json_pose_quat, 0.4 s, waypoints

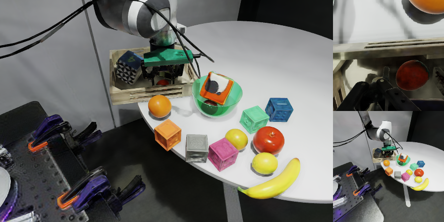R 560 90 31, -1 -1 -100, -82 57 0, 62. Camera 163 -394 519, 46 54 -70, 76 -65 -1
{"arm": {"position": [0.560, 0.090, 0.031], "rotation": [0.005, 0.463, -0.886, 0.002], "gripper": 0.062}}

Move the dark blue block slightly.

{"arm": {"position": [0.565, 0.081, 0.137], "rotation": [-0.006, 0.458, -0.889, -0.005], "gripper": 0.076}}
